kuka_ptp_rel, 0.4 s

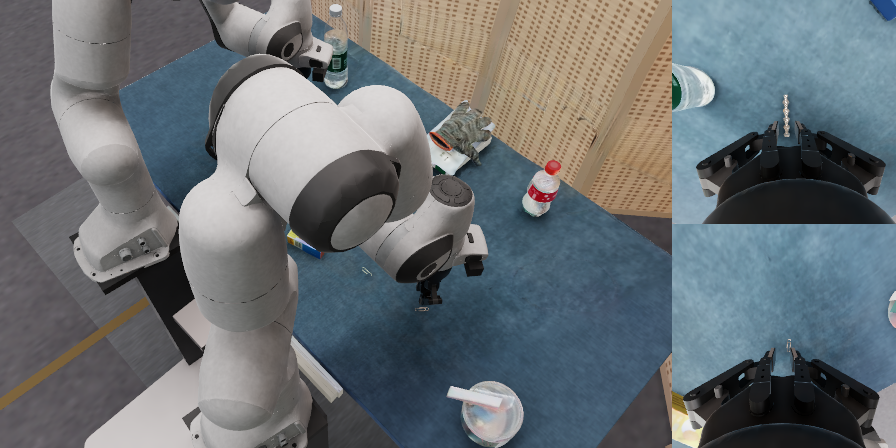R joints -45 2 42 -163 -6 165 -10, 359 -262 55, 0 0 -100, -54 -84 0, 24. L joints -10 19 17 -139 -14 156 25, 481 330 42, -1 0 -100, -77 -64 1, 27. Camera -108 -572 1064, 35 45 -82, 78 -62 0

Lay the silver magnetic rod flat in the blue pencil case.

R: PTP_REL {A1 3.04, A2 5.31, A3 -8.33, A4 0.87, A5 -15.07, A6 2.98, A7 12.30}
R: GRIP(24.3)
L: PTP_REL {A1 -0.20, A2 -0.21, A3 0.09, A4 -0.13, A5 0.26, A6 -0.16, A7 -0.36}
